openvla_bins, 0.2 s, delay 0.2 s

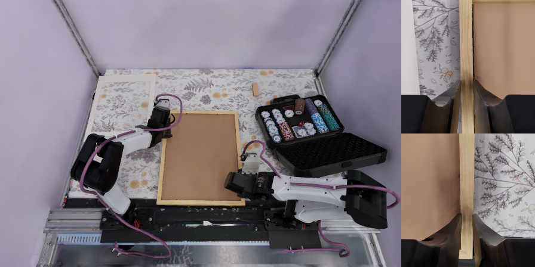R 164 213 942, -3 -4 100, 100 2 3, 16. L -158 -15 1070, 3 -25 97, 100 2 -2, 16. Camera 954, -2 -50 -86

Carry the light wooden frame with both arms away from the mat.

128 128 128 128 128 128 104 128 128 128 129 129 129 104
